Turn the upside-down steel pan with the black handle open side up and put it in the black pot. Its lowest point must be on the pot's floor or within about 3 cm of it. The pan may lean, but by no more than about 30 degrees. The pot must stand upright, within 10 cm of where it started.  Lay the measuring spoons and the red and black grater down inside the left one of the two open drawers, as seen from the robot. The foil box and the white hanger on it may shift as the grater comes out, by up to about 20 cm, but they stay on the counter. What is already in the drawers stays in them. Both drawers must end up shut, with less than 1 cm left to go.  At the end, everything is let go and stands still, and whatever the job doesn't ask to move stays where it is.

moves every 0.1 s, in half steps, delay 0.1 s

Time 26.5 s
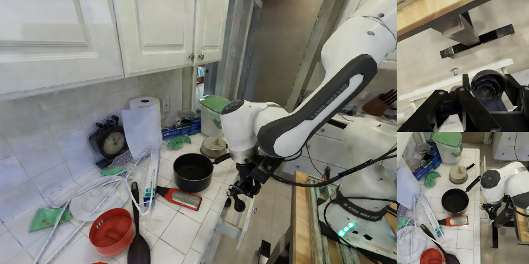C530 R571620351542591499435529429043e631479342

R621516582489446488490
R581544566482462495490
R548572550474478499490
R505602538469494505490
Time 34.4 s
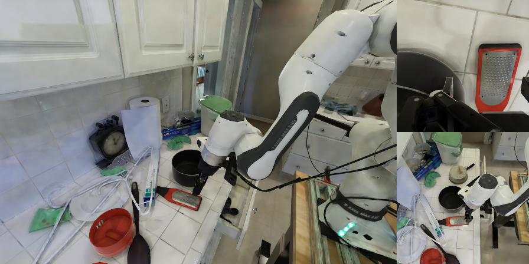C530 R514632359477597508468500405080e606488343

R515506454
R509500484
R505498503
R501498508
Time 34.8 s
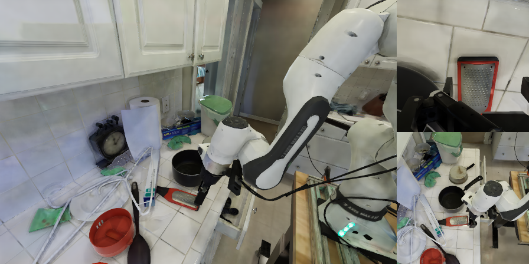C530 R515633352478597507469500405080e606488340

R502500504
hold
hold
hold
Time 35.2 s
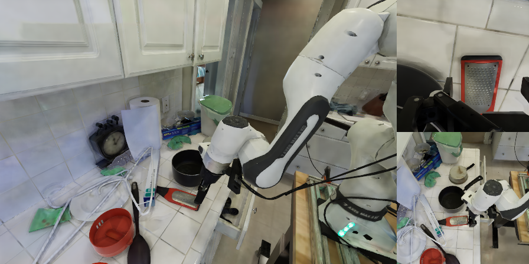C530 R516633352478597508468500405080e606488340

hold
hold
hold
R496498502
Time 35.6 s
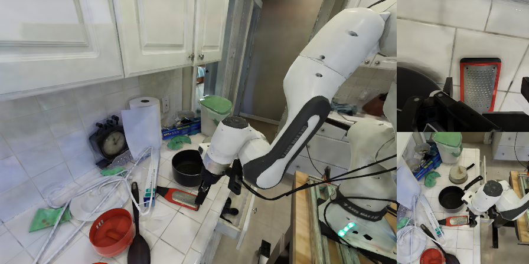C530 R516633352479597508468501405080e606488340

R496498502
R496500502
R497500500
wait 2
R493528503
R491554503
R487566505
R482572505
R477566506
